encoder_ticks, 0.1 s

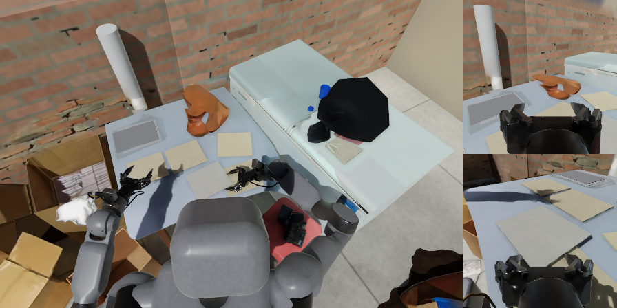R joints -9 47 -39 72 39 -7 -51, 558 -48 8, 15 81 -56, 98 -19 0, 88. L joints 76 -46 -49 -122 -50 34 6, 536 313 218, 92 -28 -26, -28 -96 2, 88. Camera -93 -50 1184, 57 -2 -82, -6 -100 -2
1947,2579,1605,2867,2486,1974,1473,88,2913,1528,1493,665,1476,2438,2121,88

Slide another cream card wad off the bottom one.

1937,2597,1602,2910,2485,1935,1524,88,2913,1528,1493,665,1476,2438,2121,88
